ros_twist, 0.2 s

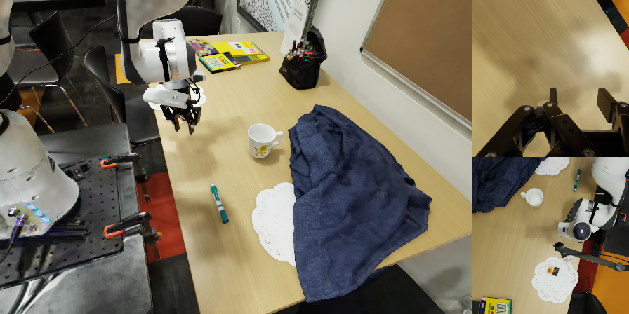R 378 227 50, 4 -13 -99, -77 63 -12, 51. Camera 252 -468 650, 30 62 -72, 93 -36 8

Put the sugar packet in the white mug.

twist: {linear: {x: -0.017, y: 0.130, z: -0.007}, angular: {x: 0.11, y: -0.11, z: -0.32}}
gripper: {position: 0.051}
